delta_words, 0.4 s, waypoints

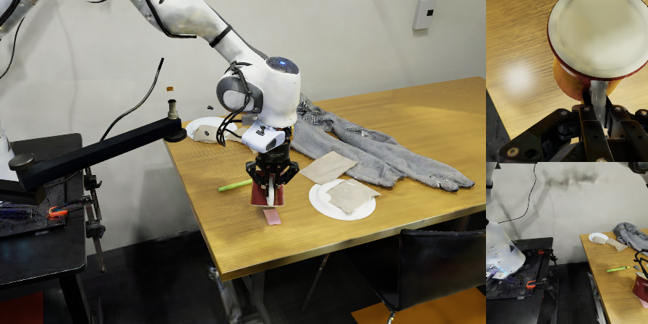R 78 669 879, -2 100 5, 100 2 4, 13. Camera 779, 1 55 83, 100 -1 0

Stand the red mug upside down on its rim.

R left 10 up 20 away 50 tipaway 7 ccw 3 close 13
